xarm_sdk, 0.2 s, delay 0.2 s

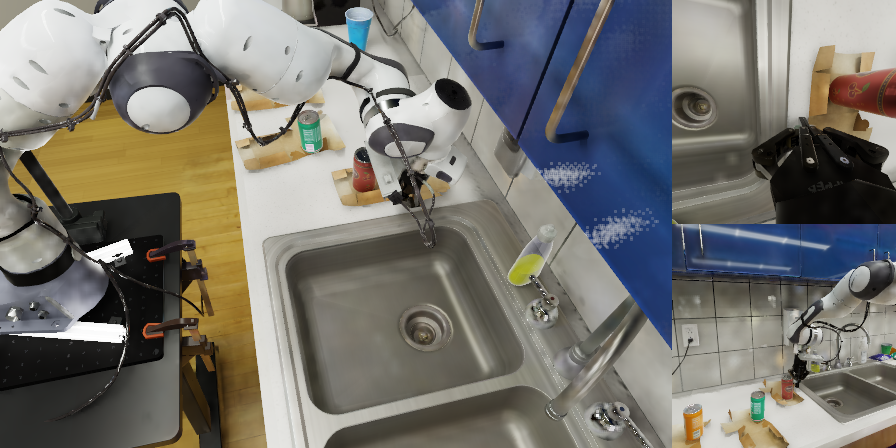R 706 85 30, -10 23 -97, -5 97 24, 0. Camera 407 -573 789, 14 62 -77, 97 -22 0
arm.set_servo_cartesian([705.6, 84.8, 29.9, 166.3, -4.8, -176.1])
arm.set_gripper_position(0)

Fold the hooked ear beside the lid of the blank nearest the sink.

arm.set_servo_cartesian([713.5, 112.1, 33.1, 178.3, -5.8, -176.9])
